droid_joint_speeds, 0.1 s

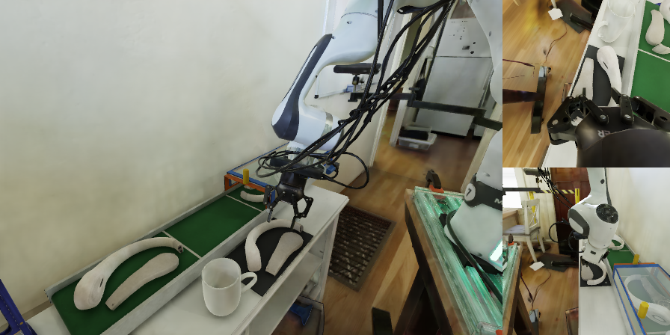R joints -47 39 35 -139 43 166 29, 446 6 75, 10 50 -86, 99 1 12, 63. Camera 318 571 514, 33 -85 -42, -93 -36 0

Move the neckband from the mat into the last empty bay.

[1.14, -0.25, -0.73, 0.05, -0.52, -0.01, 0.69, 0.39]
